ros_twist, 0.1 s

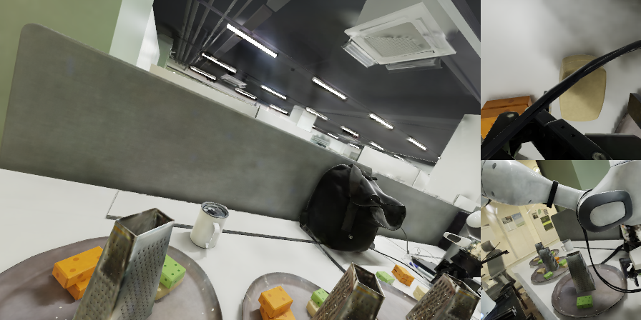R 511 -524 67, 11 11 -99, -68 73 1, 81. Camera 312 513 346, 88 -45 -16, -37 -86 36

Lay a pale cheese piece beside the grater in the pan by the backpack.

twist: {linear: {x: 0.004, y: 0.001, z: -0.016}, angular: {x: -0.02, y: 0.00, z: -0.01}}
gripper: {position: 0.080}
